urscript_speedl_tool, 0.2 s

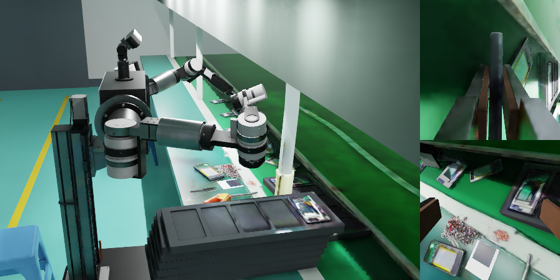R 200 596 1748, 37 60 71, 65 38 -66, 74. L 309 850 2285, 54 52 -66, 10 -82 -56, 8. Camera 878, 0 34 94, 100 0 0

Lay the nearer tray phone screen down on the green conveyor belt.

speedl(in_tool([0.000, 0.000, 0.000, 0.00, 0.00, 0.00]), a=5) # right
rq_move(0) # right
speedl(in_tool([-0.001, -0.005, 0.004, 0.00, 0.00, 0.00]), a=5) # left
rq_move(255) # left
